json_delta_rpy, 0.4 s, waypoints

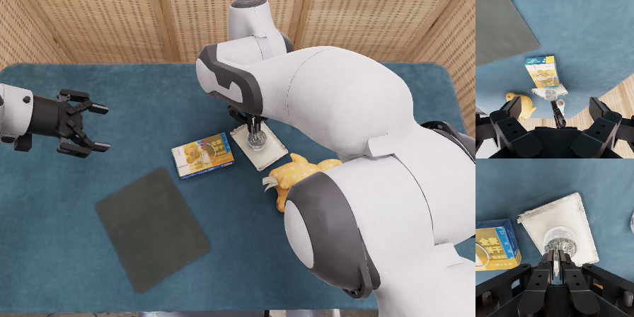R 569 -48 76, -32 -9 -94, 27 -96 0, 6. L 491 289 191, 16 -69 -70, 97 23 0, 85. Camera 167 -16 874, 36 1 -93, 4 -100 1

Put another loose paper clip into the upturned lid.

{"right": {"position": {"x": -51.6, "y": 106.6, "z": 25.3}, "rotation": {"roll": -0.3, "pitch": 0.1, "yaw": 2.0}, "grip": 0.07}, "left": {"position": {"x": -0.2, "y": 0.1, "z": 0.2}}}
